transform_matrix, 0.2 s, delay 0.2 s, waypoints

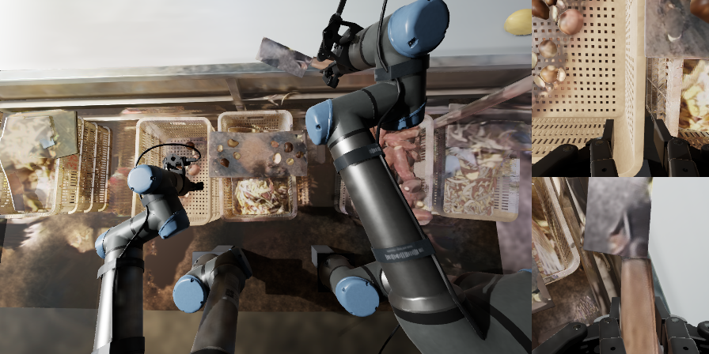R 706 -161 634, 45 21 -87, 87 -32 38, 30. L 358 317 395, -1 -1 -100, 4 -100 1, 36. Camera 308 3 1171, 12 3 -99, 0 -100 -3
right matrix: 0.197 0.870 0.452 0.706 0.925 -0.318 0.209 -0.161 0.326 0.377 -0.867 0.634; gripper: 0.030
left matrix: 0.999 0.042 -0.006 0.358 0.042 -0.999 -0.007 0.317 -0.007 0.007 -1.000 0.395; gripper: 0.036

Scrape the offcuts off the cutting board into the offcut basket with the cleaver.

right matrix: -0.265 0.814 0.516 0.591 0.952 0.138 0.272 -0.131 0.150 0.564 -0.812 0.602; gripper: 0.000
left matrix: 1.000 0.029 -0.002 0.357 0.029 -1.000 0.000 0.317 -0.002 0.000 -1.000 0.395
